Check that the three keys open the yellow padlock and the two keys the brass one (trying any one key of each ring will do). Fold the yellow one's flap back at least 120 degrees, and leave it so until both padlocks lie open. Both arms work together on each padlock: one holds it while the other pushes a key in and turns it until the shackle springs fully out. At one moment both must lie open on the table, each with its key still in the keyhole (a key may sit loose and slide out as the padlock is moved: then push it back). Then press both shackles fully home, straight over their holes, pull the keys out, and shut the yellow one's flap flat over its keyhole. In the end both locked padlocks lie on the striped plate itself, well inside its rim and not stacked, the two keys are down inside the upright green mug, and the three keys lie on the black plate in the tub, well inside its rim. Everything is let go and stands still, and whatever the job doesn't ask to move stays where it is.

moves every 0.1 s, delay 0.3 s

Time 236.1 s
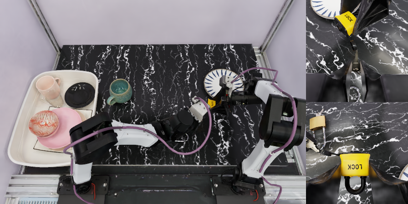C560 R556714369410539520526509596048 L544711351573536558562501421018

R500501502 L505501492
R500501503 L507500494
R500501503 L508501496
R500501503 L508501498
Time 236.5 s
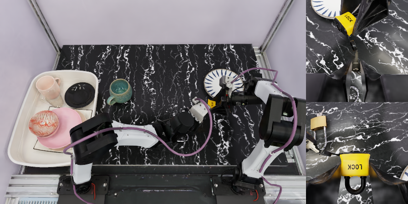C560 R556714368410539520526510596048 L544711351573535559563501422018

R500501503 L508502500
R500501503 L507502502
R500501503 L507502504
R500501502 L507502504
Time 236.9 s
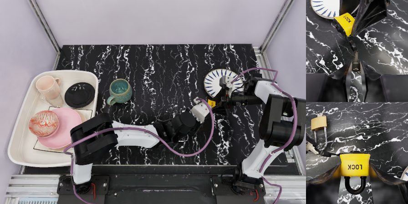C560 R556714368410539520526510596048 L545710350572536559563501422018

L506502502
L504502502
L503502502
L503502502
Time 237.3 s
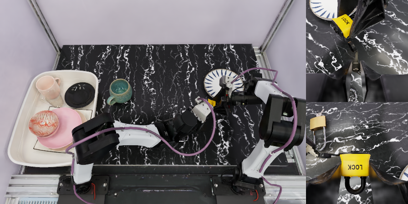C560 R556714369410539520526509596047 L547710351573536559562501422018

L503502502
L502502502
L501502501
L499502501
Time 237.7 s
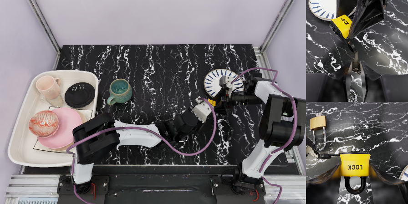C560 R556714369410539520525509596047 L547710350573536558562501422018

L499502501
L498502501
L498502501
L498502501
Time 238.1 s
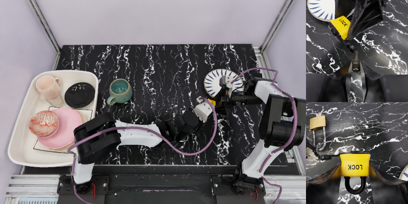C560 R556714369410539520525508596047 L548710351573536558562500421018

L499502501
R501501502 L498502501
R503501502 L498502501
R505501503501502500490 L498503502
R508501503 L498503503
R510500504500503500490 L497502503
R512500504500504500490 L497502504500499501490
R512500504500504500490 L496502505
R513500504500505500490 L495502507501498501490
R513500504500504500490 L495502508501497501490
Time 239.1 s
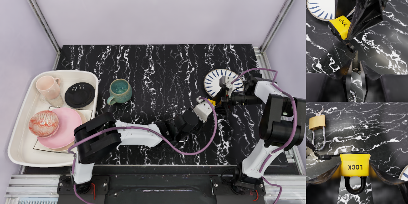C560 R556714369410539520525508596047 L548710351573536558562500421018

R511500503500504500490 L494502508501497501490
R511500503500504500490 L494503509501497501490
R510500503499504500490 L493502510501497501490
R511500502499504500490 L493502510501497501490
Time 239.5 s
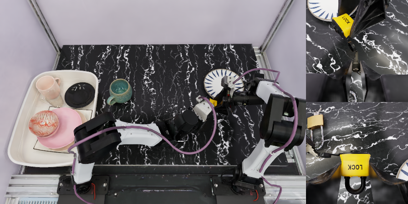C560 R558714369411539522527507596047 L548710351573536558562500422018

R511500502499504500490 L493502510501497501490
R511500502499504500490 L494502510501497501490
R512500501499504500490 L494502508501497501490
R513500501498505500490 L495502506
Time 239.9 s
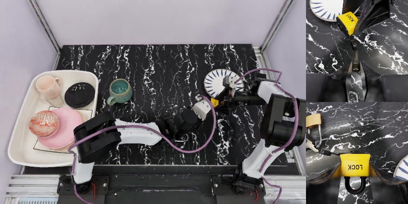C560 R559714370411539524529507595047 L547710353572536559563500422018

R513500501498505500490 L496503504
R513497501498506502490 L496506501
R510489504499506506490 L487531492496500511490
R508485505500506507490 L483546488493501516490
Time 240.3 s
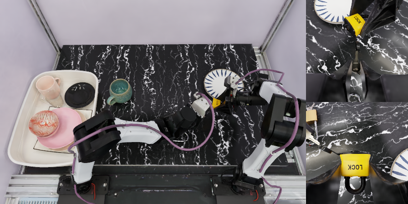C560 R562716370413542526531505595047 L548706356573531561565498424018

R505483505500506508490 L484546487493502516490
R502482505500505508490 L485544487493502516490
R501482505500505509490 L487537489494502514490
R500482504500505509490 L490530490495502512490
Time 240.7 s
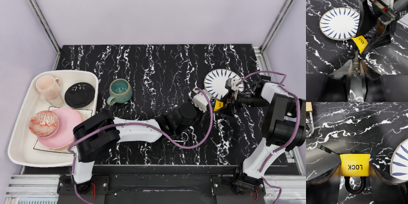C560 R566719370415546527533505594047 L550700358574523564566496425018

R500482504500504509490 L491528490495502511490
R500482504500504509490 L492527491495502510490
R498482504500504509490 L493521493496501508490
R496482504500503509490 L495515495497501506490
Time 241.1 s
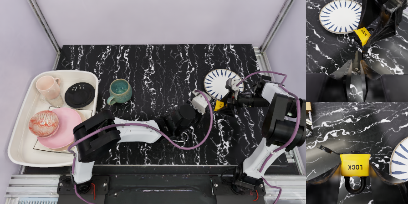C560 R566719370416546528534505594047 L548704358572527563566498425018

R494483504501502508490 L497509497498501504490
R494484504502501506490 L500504497
R497487504502500504490 L501501498
R498490504503500502490 L502499499
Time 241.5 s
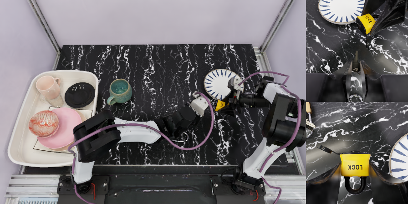C560 R567718370415544530536507593047 L545710357570534563566500425018

R499493502 L502498500
R500497500 L502498500
L502497500
L502498500
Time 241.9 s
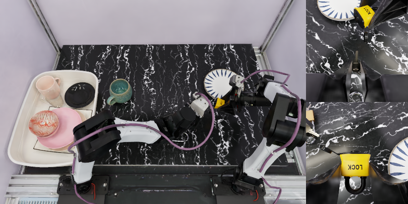C560 R566715371413540531537508593047 L545711356570536562566501425018

L502498500
R500502499 L502497501
R500503499 L502498501
R500503499 L501498501
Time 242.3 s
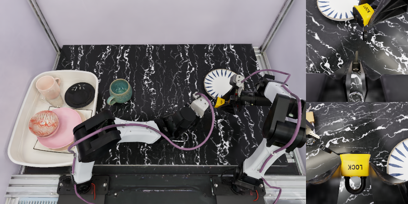C560 R566714371413539531537507593047 L545711356570536562566501425018

R500503499 L501498501
R500503499 L501498501
R500503499 L501498501
R500503499 L501498501
R500503499 L501498501
R500502499 L501498501
L501498501
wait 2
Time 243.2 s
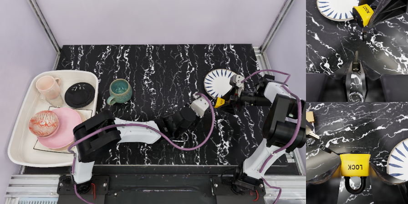C560 R566714371413539531537507593047 L545711356570536562566501425018

R498501499 L502499498
R496501499499499500490 L504498495500501500490
R495501499499498500490 L505498492500502500490
R494501499499497500490 L506497490
R492501499499497500490 L506497490500503500490
R490501499499496500490 L506496490
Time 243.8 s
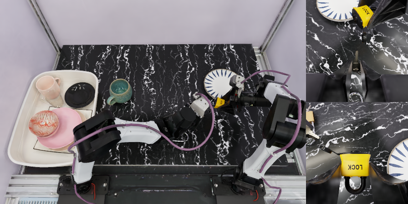C560 R566715371414539532537506593047 L545710355570536561566501425018

R489501498499496500490 L506496490500502500490
R490501498499496500490 L506497490500502500490
R490501498499496500490 L506497490500503500490
R490501498499496500490 L506496491
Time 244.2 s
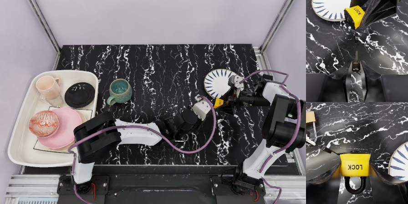C560 R564715371413539530535506594047 L547711353572536560564501423018

R492501499499497500490 L504496494
R494501499 L503496496
R495501499 L501496500
R494501499499498500490 L500496503
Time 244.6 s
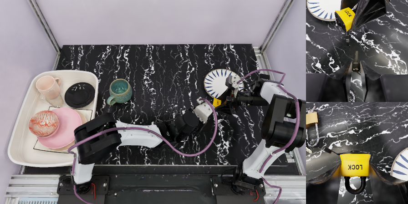C560 R562715370412539527532506595047 L548711350573536558562501421018

R492501499499497500490 L499496505501499500490
R492501498499497500490 L498496506
R492501498499497500490 L497496507500498499490
R493501498499497500490 L497496508
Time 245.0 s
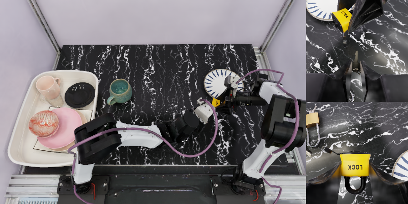C560 R561715370412539526531506595047 L548711349573536558562501421018

R492501498499497500490 L496496509
R492501498499497500490 L495497511501498500490
R494501499 L495497510
R496501499 L496496509
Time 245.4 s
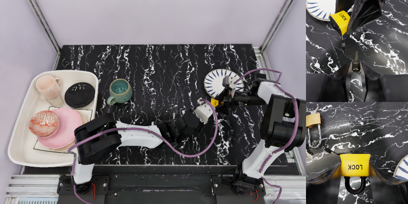C560 R559715370411539524529506596047 L548711349573536558562501421018

R497501499 L497497507
R497501499 L497497507
R497501499 L497497507
R498501500 L497497507
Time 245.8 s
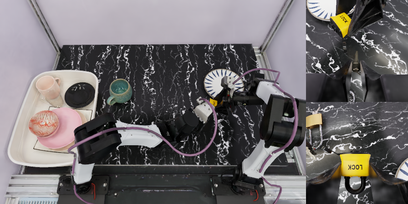C560 R558715370411539523527506596047 L548711350573536558562500422018

L498497506
L498497504
L500497502
L501497500
L501497500
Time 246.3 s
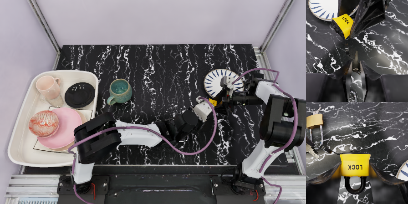C560 R557715369411539522527506596047 L547711351573536559563501422018

L501497500
L501497500
L501497500
L501497500
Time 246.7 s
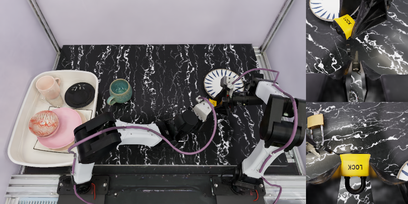C560 R557715369411539522527507596047 L547711352572536559563501422018

L501497500
L501497500
L501497500
hold
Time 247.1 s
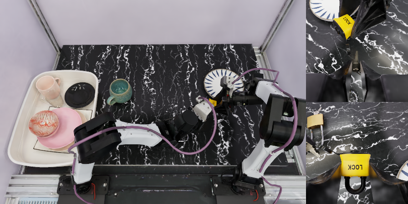C560 R557715369411539522527507596047 L547710352572536559563501422018

hold
hold
hold
L499500501
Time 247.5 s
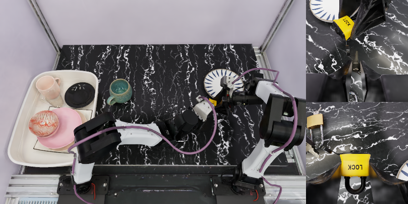C560 R557715369411539522526507596047 L548710352573535559563501422018

R501500500 L498500502499499500490
L497500504
R502500500 L495500507499498500490
R503500500499501500490 L494500509
R504500500 L494500509499497500490
R505500501499502500490 L494501508
R506500501 L495500508
R506500500500503500490 L494501508499497500490
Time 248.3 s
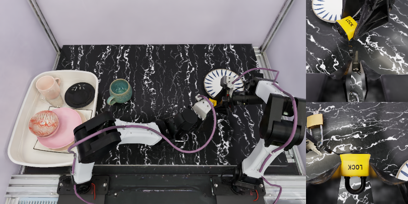C560 R557715370411539522526507596047 L547710354572535560564501423018

R506500500 L493501509
R506500500 L494500509
R505500500 L493501510500497500490
R504500499 L493500510500497500490
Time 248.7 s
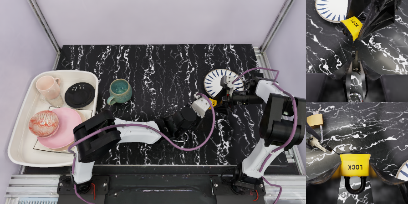C560 R557715370411539522526507596047 L546710356571535561565501424018

R503500499 L493500510499497500490
R502500499499501500490 L493501510499497500490
R500500499 L492501511499497500490
R498500498 L493501510500497500490
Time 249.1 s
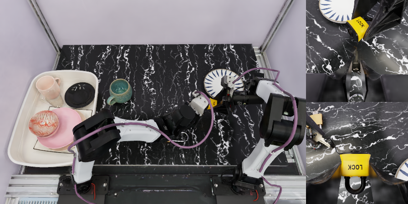C560 R558715370411539522527507596047 L545710358570535562566501425018

R496500497500499500490 L493501509
R494501497 L494501508499497500490
R493501496499498500490 L493501508
R493501496 L494501507
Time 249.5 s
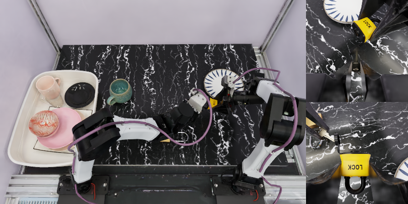C560 R558715370411539522527507596047 L543710361568535564568501427018

R492500495 L494501506
R493500495 L496501504
R495500496 L497501502
R496500496 L498501501
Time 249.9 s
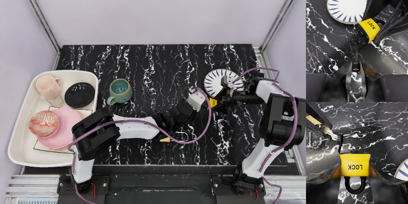C560 R557715370411539522527506596047 L542710363567535565569501428018

R496501496 L498501501
R496501496 L498501501
R496500496 L498501501
R497500496 L498501501
R499499497
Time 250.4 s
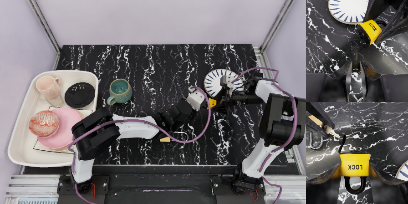C560 R557715370411539521526507596047 L542710363567535565570501428018

hold
R500498500
hold
hold
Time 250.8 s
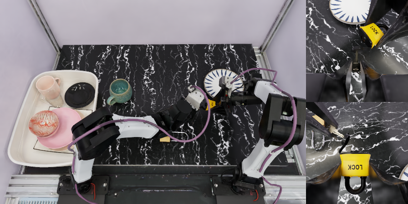C560 R556715369410539520526509596047 L541710364567535566570501429018

hold
hold
hold
hold
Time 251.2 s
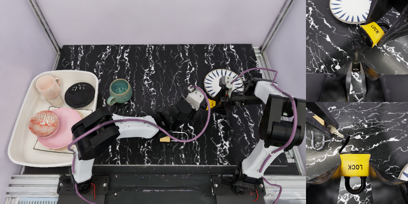C560 R556715369410539521526508596047 L541710364566536566570501429018

hold
R499500500500499500490
R498500499 L499501500
R495500499500497500490 L499501501500499500490
R493500498500497500490 L498501502
R491500497500496500490 L498501503
R491500497500496500490 L498501503
R492500497500496500490 L498501502
R492500497500496500490 L499501501
R492500497500496500490
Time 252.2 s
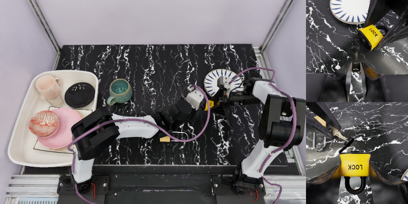C560 R554715369410539518523507597047 L541710364566536566570500429018

R492500497500496500490
R492500497500496500490 L500501499
R493500497500497500490 L501501498
R494500498 L501501498
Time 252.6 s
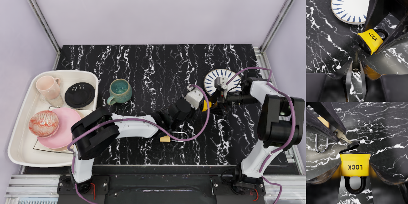C560 R551715368409540515520507598047 L541710365566536566571500429018

R495500498500498500490 L501501497
R497500499 L501501497
L501501497
L502501497
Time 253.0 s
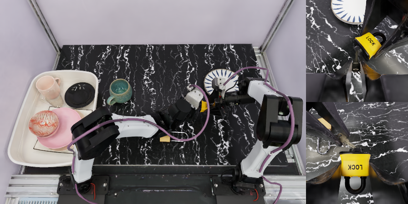C560 R549715367409540513517507598047 L541710365566536566571500429018

L502501497
L501501497
L501501498
hold
R498500499 L501501499
R498500499500499500490 L501501498
R497499499 L501501498
R497499499 L502501497
R498499499 L502501497
L502501497
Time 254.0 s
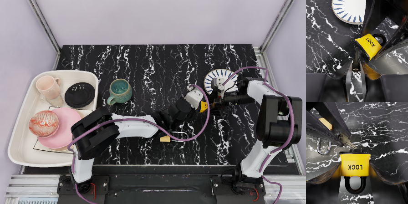C560 R548715367409540512516507598047 L540710365565536567571501430018

L502501497
L503501496
L502501497
L502501497
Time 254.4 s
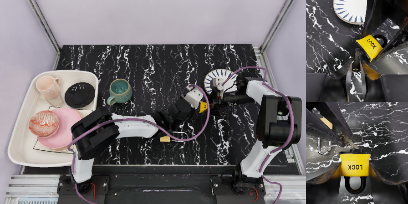C560 R548715366409540511515507599047 L540710365565536568572501431018

L502501497
L502501497
L502501497
L502501497
L502500498
L502501498
L502500498
L501500498
L501500498
L501500499
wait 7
L491495493
L481490486500500501490
L469484492499497502490
L459476506499492504490
L458481519499488505490
R505501507 L450491527497485509490
R508502513500502500490 L443502531495484512490
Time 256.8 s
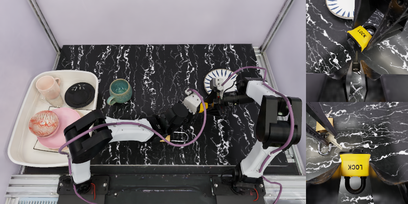C560 R547715366409540511515507599047 L538707358569536563568499426018

R510502516 L444508530494484513490
R513504521499503500490 L441504529494483513490
R517506525498504501490 L440501527494484513490
R517507524498504501490 L444501525495485512490
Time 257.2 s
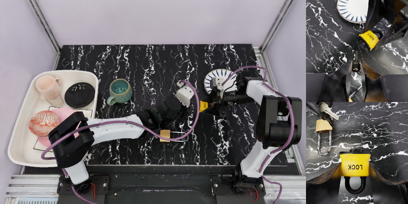C560 R547714367409540512515506599047 L530699362565537566572498430018

R518507525498504501490 L442498526495484512490
R519506525499504500490 L441496526495484511490
R518506523499503500490 L446496524495485511490
R519507524499504500490 L444492524495485510490
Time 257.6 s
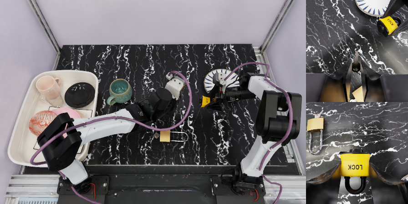C560 R551714374409539515519506598047 L518697367557544570578500437018

R520508524498504501490 L443488524495484509490
R518508522498504501490 L447488522495485508490
R520508524498504501490 L444487522495485508490
R520508524498504500490 L443488521495485509490
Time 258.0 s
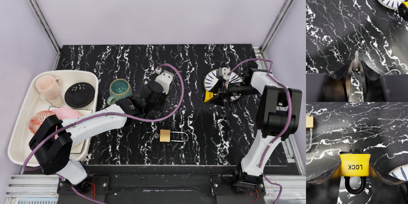C560 R555715380410539519522505597047 L506697371547552571583502444018

R518508523498504500490 L446490519495486509490
R519509523498504501490 L443490518494485509490
R520510523497505501490 L441490517494485509490
R520510522497505501490 L444492515494486508490
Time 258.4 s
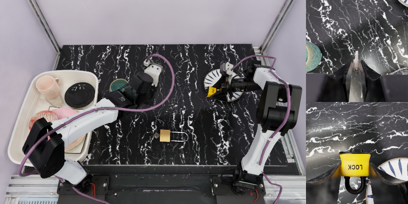C560 R560715387411539522526504597047 L494694376539557573588502452018

R521511522497505501490 L441492514494486508490
R521511522497505501490 L440492513493486508490
R519511521497504501490 L444491512493487508490
R518513519497504501490 L441491512493487508490
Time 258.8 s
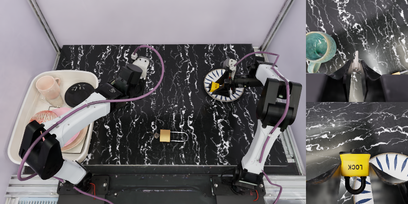C560 R565716394411539526529503596047 L482693380529562572592502461018

R516515516496504501490 L440492510492487508490
R514515513496504501490 L443495509492488508490
R512517510496503501490 L440496508492487508490
R511519508497503501490 L440498508491487508490
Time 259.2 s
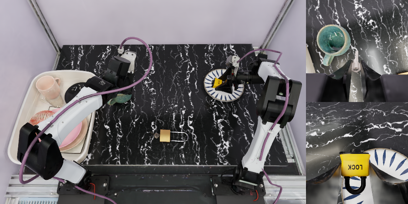C560 R569717400412538529532502595047 L470691383522567571595501470018

R510519508 L444500507491488508490
R509516507 L442501507490488508490
R508513506 L441506507488488507490
R507510505 L445509506487489507490
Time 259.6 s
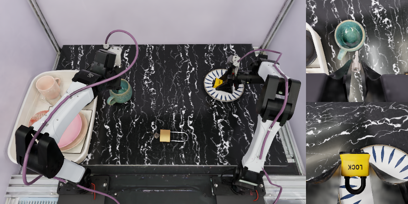C560 R571720401412538529533505594047 L457689386514571569598500479018

R507510504 L442512506486488507490
R507510504 L442512505486488506490
R507510503 L445511503487489506490
R507509503 L442513503487489505490
